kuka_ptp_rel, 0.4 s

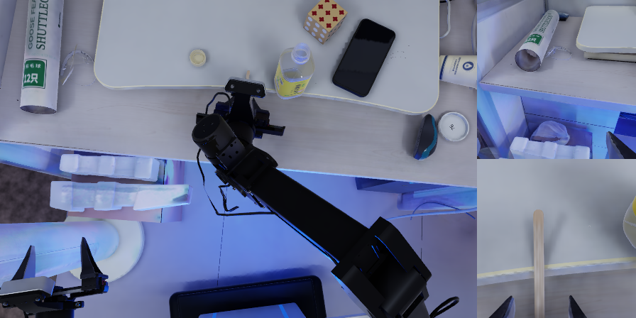R joints 39 128 87 -5 43 39, 494 -49 46, 79 -21 -57, -29 -96 -4, 36. L joints 4 4 2 -8 1 0, 244 307 135, 97 3 -23, 3 -100 1, 87. Camera 260 -8 804, 15 -2 -99, -12 -99 0

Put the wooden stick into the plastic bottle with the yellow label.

R: PTP_REL {A1 -0.02, A2 0.07, A3 0.23, A4 -0.24, A5 -0.11, A6 0.33}
R: GRIP(30.0)
